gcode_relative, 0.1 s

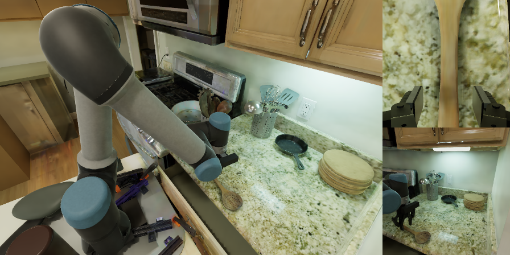R 454 -30 32, 0 0 -100, -99 16 0, 45. Camera 72 -381 664, 47 65 -59, 81 -59 0

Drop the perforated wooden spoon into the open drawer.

G91 G1 X0.1 Y-0.3 Z-1.1 A0.0 B0.0 C0.0 S44.7
